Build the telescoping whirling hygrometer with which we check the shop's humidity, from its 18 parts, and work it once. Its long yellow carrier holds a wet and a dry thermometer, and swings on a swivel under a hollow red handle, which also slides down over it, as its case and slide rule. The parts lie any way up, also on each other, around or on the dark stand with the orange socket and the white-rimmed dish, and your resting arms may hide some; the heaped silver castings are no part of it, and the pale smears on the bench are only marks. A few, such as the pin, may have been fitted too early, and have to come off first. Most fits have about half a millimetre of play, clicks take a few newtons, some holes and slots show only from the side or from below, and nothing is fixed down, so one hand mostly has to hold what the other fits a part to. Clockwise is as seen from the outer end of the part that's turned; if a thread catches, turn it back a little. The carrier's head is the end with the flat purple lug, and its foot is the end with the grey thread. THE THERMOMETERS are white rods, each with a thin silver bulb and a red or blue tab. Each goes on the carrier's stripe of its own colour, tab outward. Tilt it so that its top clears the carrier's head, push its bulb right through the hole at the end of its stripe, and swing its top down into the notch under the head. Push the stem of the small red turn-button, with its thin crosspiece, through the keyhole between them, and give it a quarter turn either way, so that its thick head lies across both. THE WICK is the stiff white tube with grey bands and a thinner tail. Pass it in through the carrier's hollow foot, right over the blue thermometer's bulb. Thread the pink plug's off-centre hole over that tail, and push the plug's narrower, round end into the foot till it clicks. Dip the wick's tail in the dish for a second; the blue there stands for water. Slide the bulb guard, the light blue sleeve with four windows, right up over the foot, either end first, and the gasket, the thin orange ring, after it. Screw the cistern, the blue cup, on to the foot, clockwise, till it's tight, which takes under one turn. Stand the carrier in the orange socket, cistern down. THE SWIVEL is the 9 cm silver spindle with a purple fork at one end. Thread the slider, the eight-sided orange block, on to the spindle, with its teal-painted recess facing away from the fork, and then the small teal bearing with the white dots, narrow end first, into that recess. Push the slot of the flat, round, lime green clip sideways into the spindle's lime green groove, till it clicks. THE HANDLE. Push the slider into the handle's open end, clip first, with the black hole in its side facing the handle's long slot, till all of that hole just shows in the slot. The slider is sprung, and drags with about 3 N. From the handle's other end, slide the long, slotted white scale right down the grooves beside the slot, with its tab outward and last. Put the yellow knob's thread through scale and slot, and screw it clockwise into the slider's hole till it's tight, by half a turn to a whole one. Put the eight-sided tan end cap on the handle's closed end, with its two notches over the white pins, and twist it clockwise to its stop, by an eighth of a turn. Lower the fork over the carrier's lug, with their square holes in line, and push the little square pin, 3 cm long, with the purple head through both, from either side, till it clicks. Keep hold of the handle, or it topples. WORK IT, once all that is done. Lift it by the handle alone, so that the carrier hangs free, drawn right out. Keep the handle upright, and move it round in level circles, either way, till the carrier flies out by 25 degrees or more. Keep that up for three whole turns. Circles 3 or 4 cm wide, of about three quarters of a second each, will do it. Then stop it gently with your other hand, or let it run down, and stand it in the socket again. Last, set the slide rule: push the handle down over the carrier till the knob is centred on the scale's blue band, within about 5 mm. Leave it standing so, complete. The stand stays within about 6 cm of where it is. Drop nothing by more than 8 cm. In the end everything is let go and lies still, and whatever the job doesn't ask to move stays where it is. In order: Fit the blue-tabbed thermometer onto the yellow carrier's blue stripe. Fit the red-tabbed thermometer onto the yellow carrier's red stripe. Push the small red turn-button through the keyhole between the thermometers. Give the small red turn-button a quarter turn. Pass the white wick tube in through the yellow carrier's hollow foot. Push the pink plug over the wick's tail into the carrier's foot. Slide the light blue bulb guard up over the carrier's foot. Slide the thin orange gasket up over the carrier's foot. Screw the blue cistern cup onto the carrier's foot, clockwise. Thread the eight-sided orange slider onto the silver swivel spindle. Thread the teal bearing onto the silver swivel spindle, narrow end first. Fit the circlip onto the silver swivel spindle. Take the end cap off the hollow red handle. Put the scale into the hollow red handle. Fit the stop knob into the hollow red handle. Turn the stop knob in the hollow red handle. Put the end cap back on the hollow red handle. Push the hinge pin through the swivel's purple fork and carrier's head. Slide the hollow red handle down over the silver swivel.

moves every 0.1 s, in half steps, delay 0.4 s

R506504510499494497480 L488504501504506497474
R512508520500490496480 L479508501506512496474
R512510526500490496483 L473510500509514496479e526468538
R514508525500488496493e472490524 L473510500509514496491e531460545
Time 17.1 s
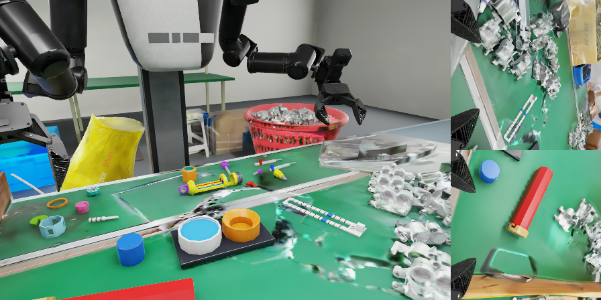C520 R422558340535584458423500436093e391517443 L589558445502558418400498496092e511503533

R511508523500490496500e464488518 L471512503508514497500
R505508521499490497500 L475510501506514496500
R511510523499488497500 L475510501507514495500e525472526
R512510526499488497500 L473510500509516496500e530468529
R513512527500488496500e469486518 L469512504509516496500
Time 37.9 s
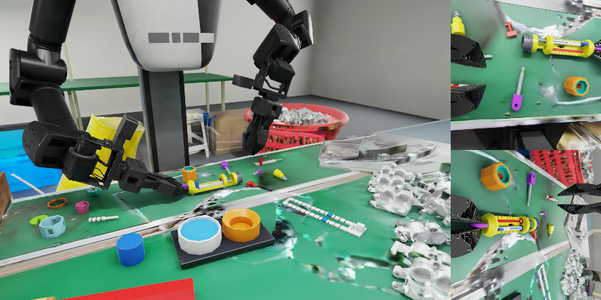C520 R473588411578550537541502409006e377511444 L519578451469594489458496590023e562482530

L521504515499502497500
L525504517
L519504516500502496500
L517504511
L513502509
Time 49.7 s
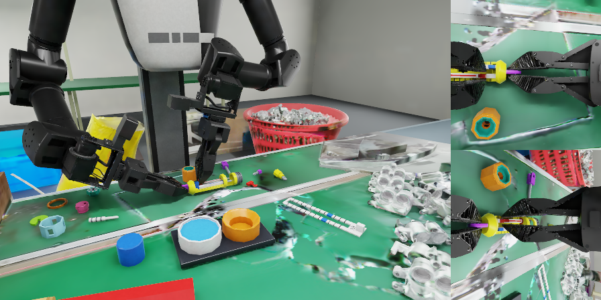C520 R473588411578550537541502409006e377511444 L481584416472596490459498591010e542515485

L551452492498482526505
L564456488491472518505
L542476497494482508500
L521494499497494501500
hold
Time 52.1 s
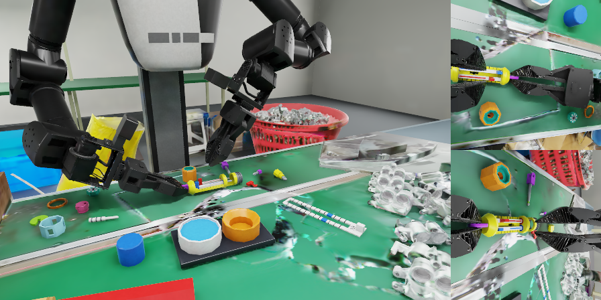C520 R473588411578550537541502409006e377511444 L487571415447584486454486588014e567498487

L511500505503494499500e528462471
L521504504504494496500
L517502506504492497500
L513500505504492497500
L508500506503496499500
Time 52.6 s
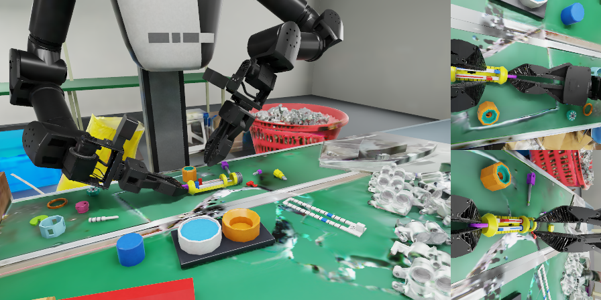C520 R473588411578550537541502409006e377511444 L487571415447584485455487588014e572492481

L501498507
L502500505
hold
hold
hold
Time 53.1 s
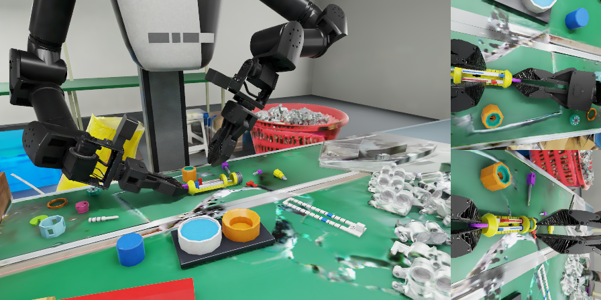C520 R473588411578550537541502409006e377511444 L489572416449585485453487587014e574489480

R500488500 L498496508492502498506
R500476500 L496490516482504495506
R499468497 L490488529479506496500
R496480498 L490492524487504498500
R497482492493502501495 L495494524487502498500
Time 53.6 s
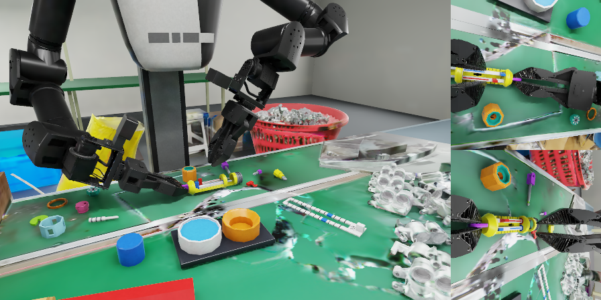C520 R473588411578550537541503409006e376511444 L489571415449585484452488587015e575489480

R499480488490504502495 L500492518480500499500
R501474485488504501495 L500492531480500499500
R499482488493504501495 L501496525487500498500
R499486484491506500495 L503500521490496502505
R500486478486506502495 L510500512487492504505
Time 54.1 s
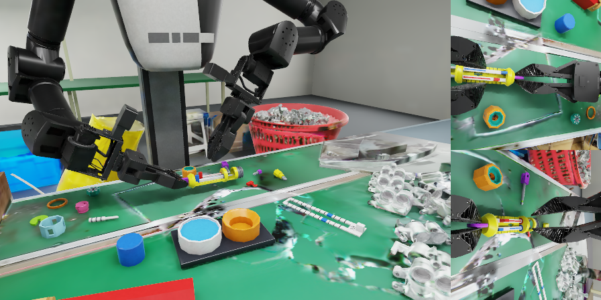C520 R474582410579551534539499408006e374510447 L489568419452582469454507589020e577485489

R503484477484508501495 L516506522488492505500
R504482475482508500495 L520506519488492505500
R503488486489506499495 L514508516495494502500
R504488484489506499495 L516510513495492502500
R504486479486506502495 L517506506490488506500
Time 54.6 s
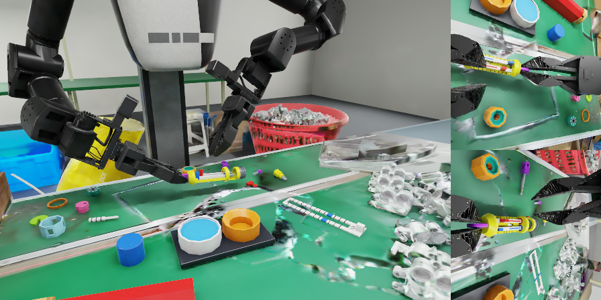C520 R474577405580555523534489407006e372508450 L490567422452575455450518585024e579480498

R504482475484508501495 L524512514492486507500
R504482475484508501495 L524512514492486507500
R502490487491506500495 L516510513496492503500
R504488484489506499495 L517512511498492504500
R505486478484508501495 L518506505495486506500
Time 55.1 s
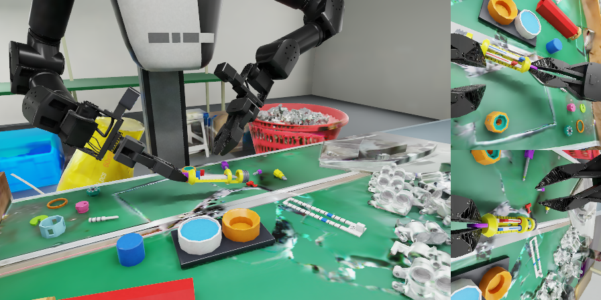C520 R475574400581557513529479407006e371507454 L494568423453569445442522578025e580475504

R505482476484508501495 L524514510496484507500
R505482478485508499495 L521514511497484510500
R501490485489504499495 L516510508498490504500
R503490486491504500495 L514510507498490504508
R505486478486508502495 L516508504496486507508
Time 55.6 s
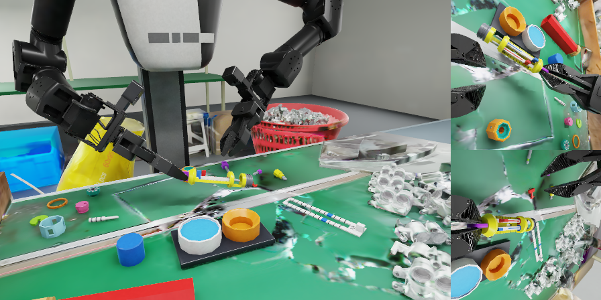C520 R476571394581558499522467408006e371506457 L500569425456563435432523569025e580473507

R506480474484510501495 L521514508498484508506
R505482478485508499495e493494505 L517512506498484508500
R503488486489504499495e488494496 L509510504499492506500
R504490488490504502495 L507510504499490506500
R505486482486506502495 L513508502498486508500
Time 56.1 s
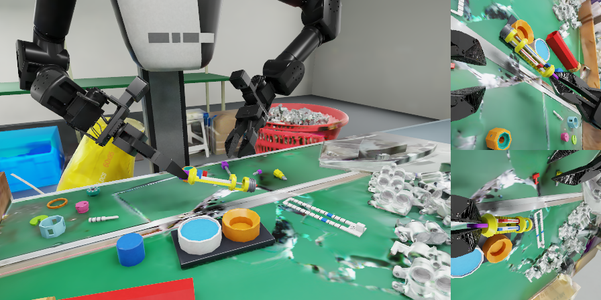C520 R477568389580558486516456412006e371505460 L505571425461558428422521559032e579474509

R506482479484508501495 L513510505498484508500
R505484478484508501495 L518512505498484508500
R505488487489506499495e493496496 L506510505499490506500
R505490487489506499495e490496493 L507510504500490504506
R505488482487504500495 L509508500499486506506
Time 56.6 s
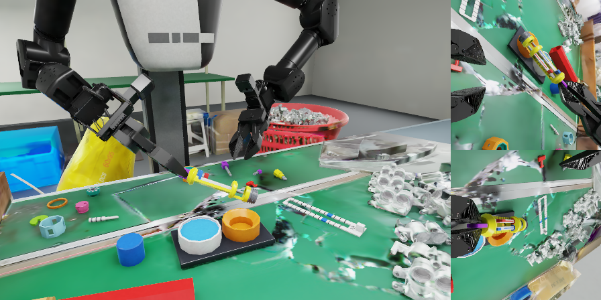C520 R478564383579556474512445417006e371504462 L509573425467554422414518549032e578475510

R506484479484506501495 L513510502498482508500
R505482476484508501495 L514510503498482508500
R506486487491506500495 L507508504500490504500
R505488487491506500495 L505508503500490504500
R505484480485508499495e495500493 L509508500499484506500
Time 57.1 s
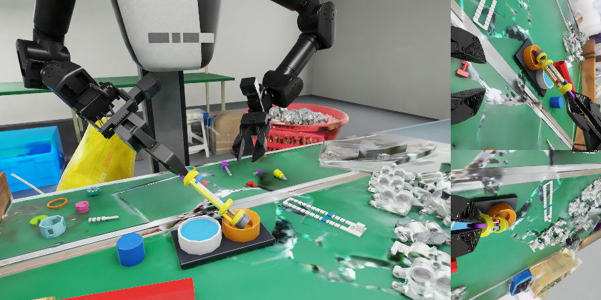C520 R479561378577552462507435424006e371504463 L513574425475551418408514537037e576478511

R505482476484508501495e494500490 L511510501501482507500
R508482479484506501495 L511510501500484509500
R507486486489504499495 L505506498499490506500
R504496497 L511510501499480506500
L519512498499468511500
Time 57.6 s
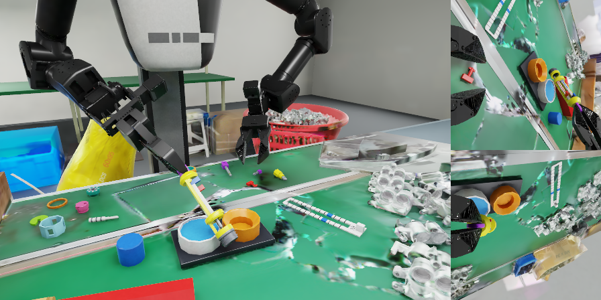C520 R480558373574548452502428431006e372504464 L516576426482549415404510526038e574481511

Re489498486 L514518503501464512500
Re488498485 L513516500501464512500
L507514499501464512500
L506514501500464509500
L497512501501464507500
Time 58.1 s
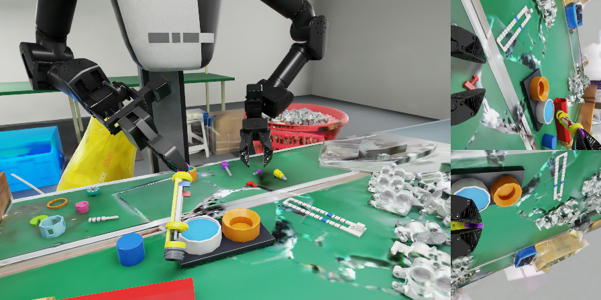C520 R480556371573545448500424435006e373504463 L521578426497548412400503505038e570486512

L495512502504462506500
L487508500502462505500
L479508501502462505500
L475504501501470503500
L476500499502480501500
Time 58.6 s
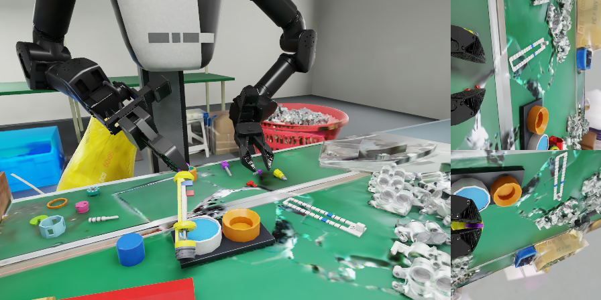C520 R481556371573545448500424435006e371504462 L525582426526550417405496468038e560497513

L481502502503484499500
Re494500490 L482500500500486500500
Re494498490 L482502500500488500500
L486502502503490499500e460512518
L487500500503492499500e461508523
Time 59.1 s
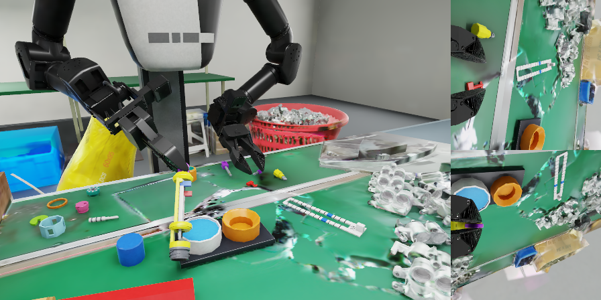C520 R481556371573545448500424435006e371504462 L521583427544551426415496447038e550505513

L488498501500492500500
L489498499500492500500
L490500502500492500500
L488500501500494500500e466504519
L488500501500494500500e461502523
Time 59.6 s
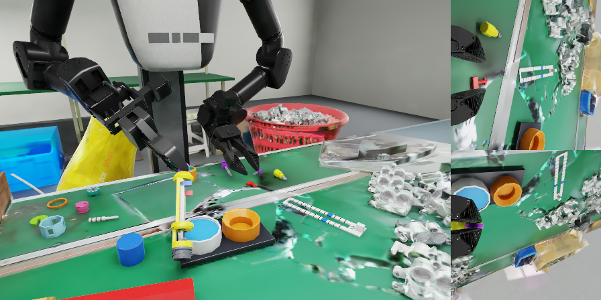C520 R481556371573545448500424435006e370504461 L518583427551551431421497439038e541508515

L491502504503492499500
L490500502503494499500
L488500501500494500500
L488500501500494500500e459502520
L490500502501494498500e454500524
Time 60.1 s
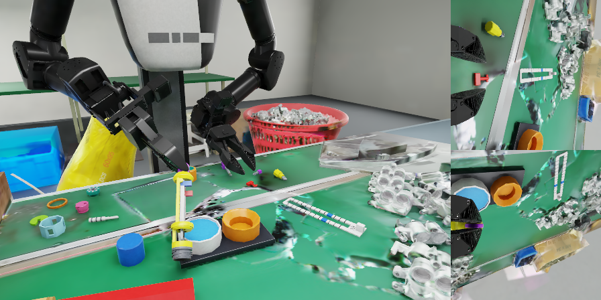C520 R481556371573545448500424435006e370504461 L516583427556551435425499434038e533510518

L495502506503494499500
hold
hold
hold
hold
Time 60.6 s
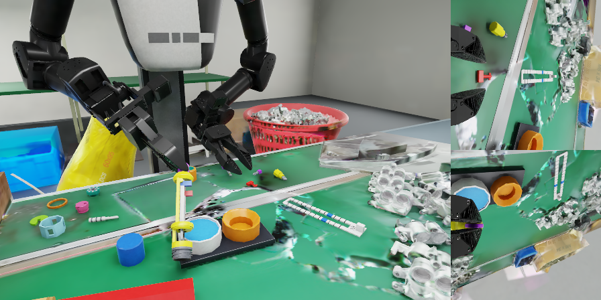C520 R481556371573545448500424435006e370504461 L513583427559551438428500431038e527511520

L504512493
L508520488499500502500
L508514488
L507512490e481500506
L505514489e479500507
L508516497
L506510496
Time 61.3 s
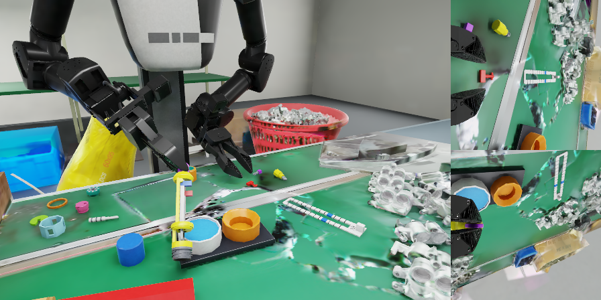C520 R481556371573545448500424435006e370504461 L515586426559552438428500431038e525511519

L503508495
L504508493
L504510493
L504510493
L504508493e488500501
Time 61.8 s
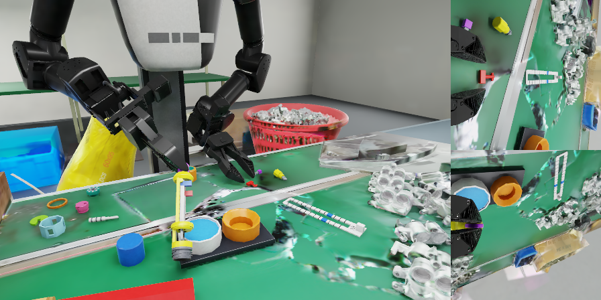C520 R481556371573545448500424435006e370504461 L516589425559552438428500431038e523511519

L503504495499500502491e489500504
L500500500502498501491
L500500500502500501493
hold
hold
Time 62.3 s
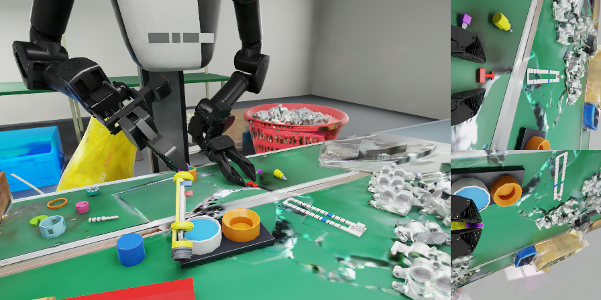C520 R481556371573545448500424435006e370504461 L517590424559552438428499431036e522512519

hold
hold
L500500500500500500479
L500500500500500500479
L500502500500500500485
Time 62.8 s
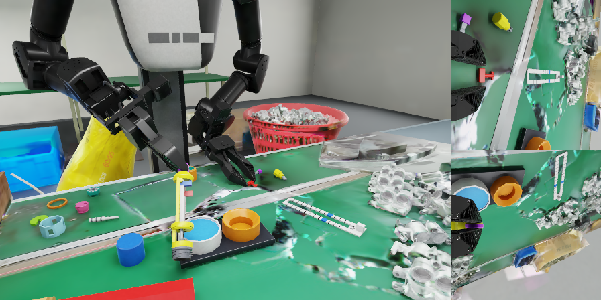C520 R481556371573545448500424435006e370504461 L516590424559552438428499431029e521512519

L500502500500500500488
L500502500500500500488
L500502500500500500488
L500502500
L499502502
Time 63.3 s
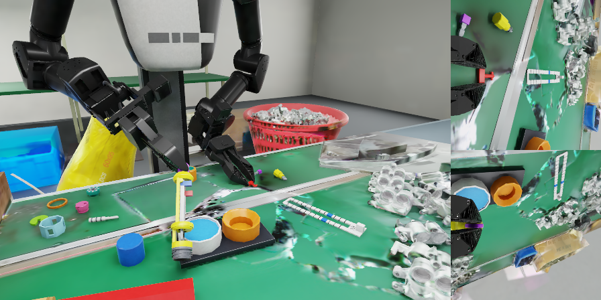C520 R481556371573545448500424435006e370504461 L517590424559552438428499431021e521512519

L499502502
L500502500
R499482506502498501495 L500502500
R497464514502496501495 L499502502
R497456519503494504495 L499502502
R497462523504494504495 L500502500
R500466527504490504495 L500502500
R498478530505488507495 L499502502
R497486528505488507495 L499502502
R499490529505488507495 L500502500
